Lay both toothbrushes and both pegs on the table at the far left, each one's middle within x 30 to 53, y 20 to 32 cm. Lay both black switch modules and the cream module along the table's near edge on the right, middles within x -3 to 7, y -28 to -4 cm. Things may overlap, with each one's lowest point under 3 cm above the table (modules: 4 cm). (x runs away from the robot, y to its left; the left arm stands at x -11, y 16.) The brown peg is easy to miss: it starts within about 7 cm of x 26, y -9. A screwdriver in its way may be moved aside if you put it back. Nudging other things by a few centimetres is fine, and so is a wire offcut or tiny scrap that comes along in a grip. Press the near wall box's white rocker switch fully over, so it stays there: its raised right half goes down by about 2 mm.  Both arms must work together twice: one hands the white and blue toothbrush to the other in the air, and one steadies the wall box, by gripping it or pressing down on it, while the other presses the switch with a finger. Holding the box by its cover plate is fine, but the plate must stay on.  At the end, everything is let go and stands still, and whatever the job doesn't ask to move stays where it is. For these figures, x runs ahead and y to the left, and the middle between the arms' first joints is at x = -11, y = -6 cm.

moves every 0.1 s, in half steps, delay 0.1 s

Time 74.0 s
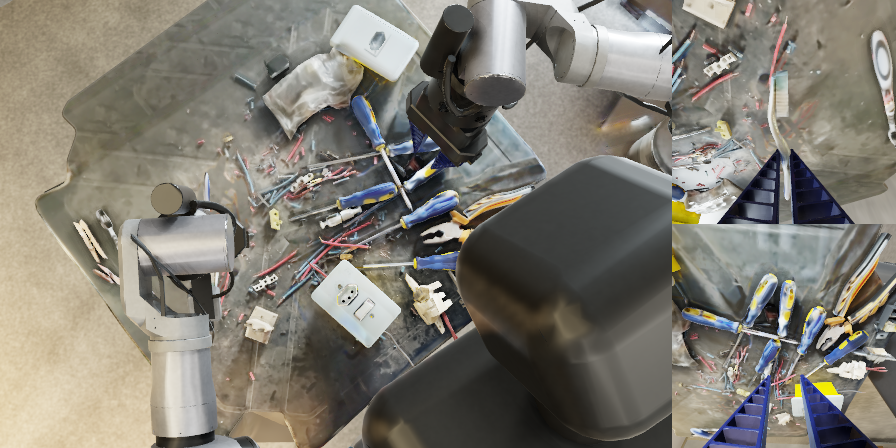C579 R534785328487598487569500427031e606716326 L447800301496599517402499481011e460732222

R553498522 L409510493507430500500
R524498508 L399530489506450499500
R508498503 L395546488503470500500
L431560489500484500500
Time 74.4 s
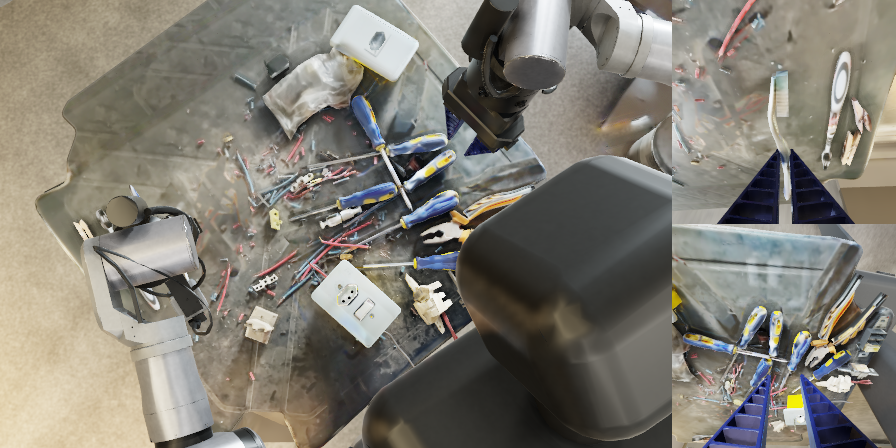C579 R541785331487598487568499427031e614713326 L427805300489598518415500447011e461733224

L472568494e515504523
L499556494e519508519
L502536497
L498516499500500500514
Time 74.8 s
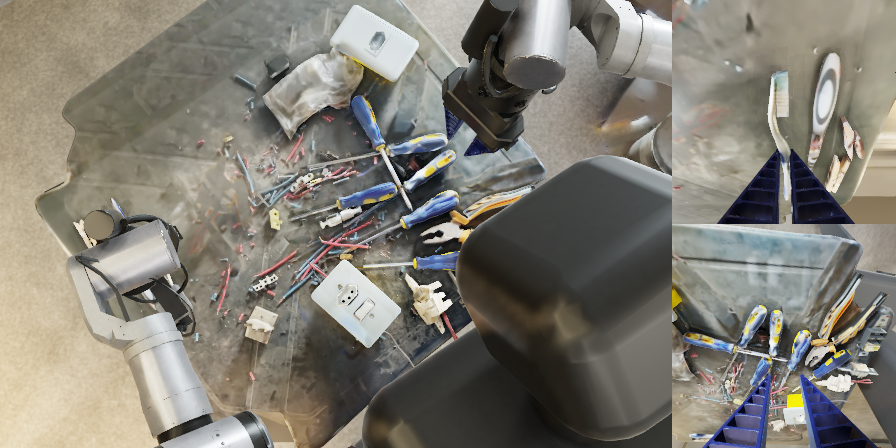C579 R540785331487598487568500427031e614713326 L423815299489598518417500445011e462733227

L501506498500500500512
L500502500500500500508
hold
hold
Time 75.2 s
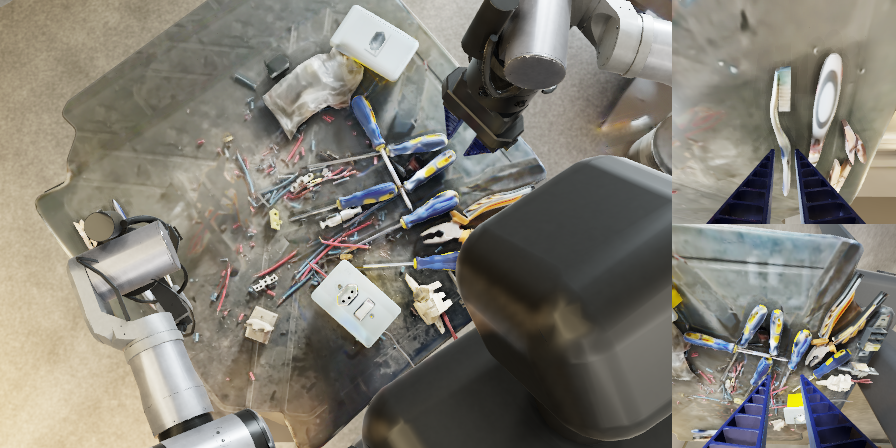C579 R540785331487598487568500427031e614713326 L423816299489598518417500445022e462733227

hold
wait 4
L501480498
L502460497
L509432481
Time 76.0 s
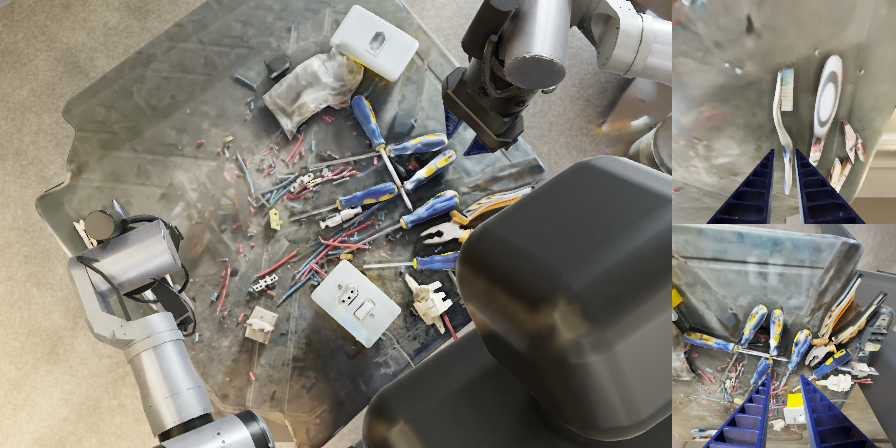C579 R540785331487598487568500427031e614713326 L424813299489598518416500445022e462733225

L520418465
L538424441
L551438423
L554450416
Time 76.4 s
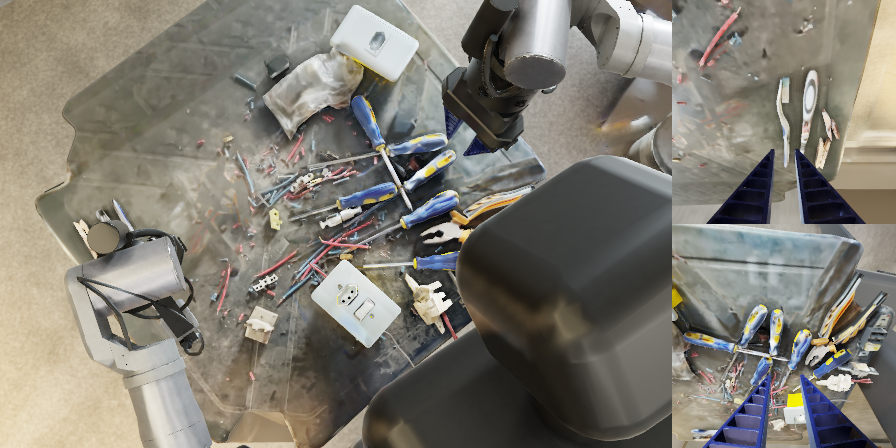C579 R540785331487598487568500427031e614713326 L431798288489598517417500445022e463734213

L551450421e529508422
L538462438e524502440
L529474454
L515486476
